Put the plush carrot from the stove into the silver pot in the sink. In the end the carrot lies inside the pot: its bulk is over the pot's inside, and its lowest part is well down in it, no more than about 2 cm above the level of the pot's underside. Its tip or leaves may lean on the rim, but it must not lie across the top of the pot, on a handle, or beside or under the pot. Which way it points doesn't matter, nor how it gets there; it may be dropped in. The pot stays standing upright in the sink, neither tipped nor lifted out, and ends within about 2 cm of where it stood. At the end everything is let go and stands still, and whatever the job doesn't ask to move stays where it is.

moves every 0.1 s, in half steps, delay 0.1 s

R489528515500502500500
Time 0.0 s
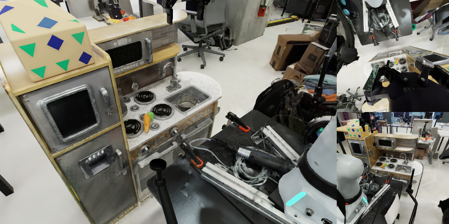C541 R510547391499600496410498456084e597470310

R479554530501506502500
R463594551500510503500
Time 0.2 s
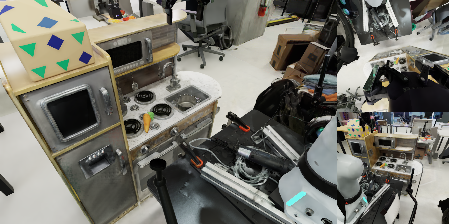C541 R510548392499600496410497456084e597470311

R454622567500514503500
R448644579500518503500
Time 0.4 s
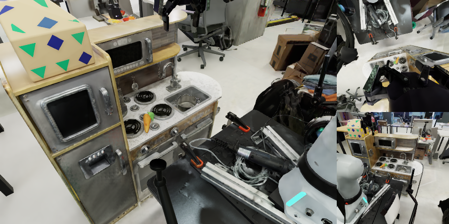C541 R507554395498600496410496457084e594470314

R446652586500518503500
R443656589501518502500
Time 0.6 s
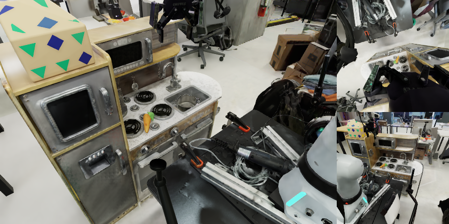C541 R503565400496600496408495461084e589470321

R443654589500518500500
R441652589500520500500
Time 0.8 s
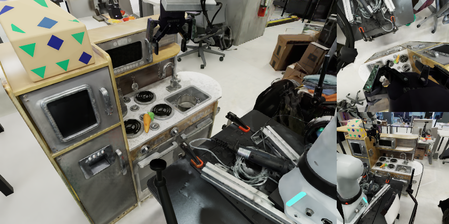C541 R499577406495600496407494465084e583471329

R437650591501520502500
R436652592501520502500
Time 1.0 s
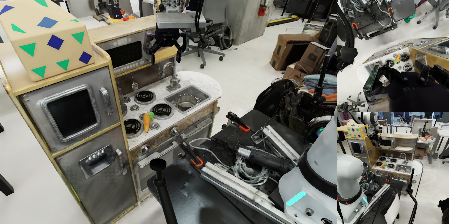C541 R496589411495600496405494469084e577473337

R437654594501518502500
R437656594501518502500
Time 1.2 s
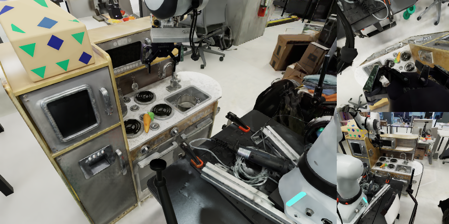C541 R492601417494600497404493473084e571478346

R437658594502518503500
R437662591502520503500
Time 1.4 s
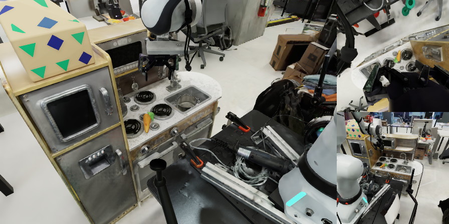C541 R489609421493600497403492476084e566482353

R436664590501520502500
R440662585501518502500
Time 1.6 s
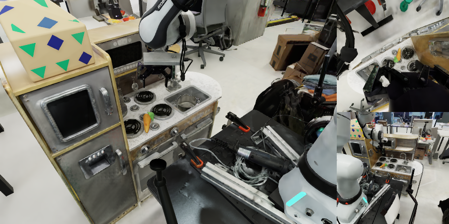C541 R484624428491600497402491482084e559491362

R439658580501516502500
R445648571503512500500
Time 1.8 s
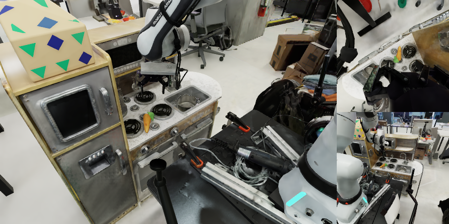C541 R482633431490599497402490485084e555498368

R450638565504508499500
R459620553504504499500
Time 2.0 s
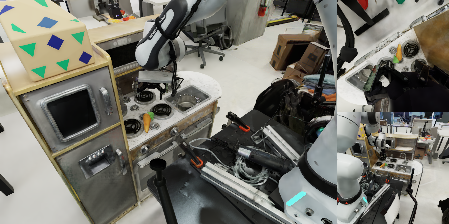C541 R478647436490599497401489489084e550509374

R464606546
R472586537
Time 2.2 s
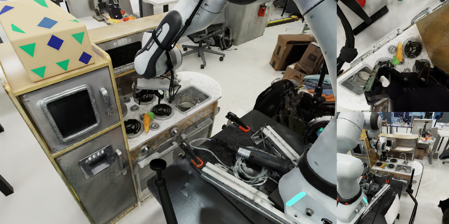C541 R476656439489599497401489489084e547517377

R478572531
R486546525
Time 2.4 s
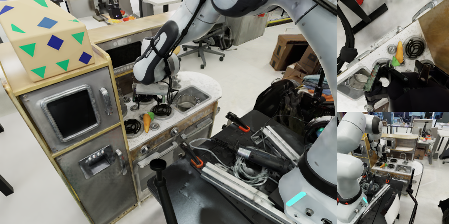C541 R474663440489599497401489490084e546523379

R490526520
R493510517
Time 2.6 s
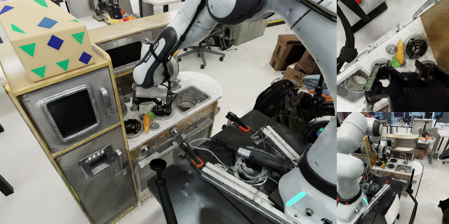C541 R473666441489599497401489490084e545526380

R494502516
R496502512
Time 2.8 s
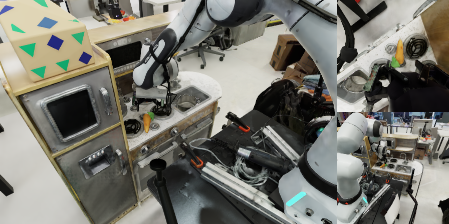C541 R473667441489599497401489490084e544528380

R499504508
R500506503
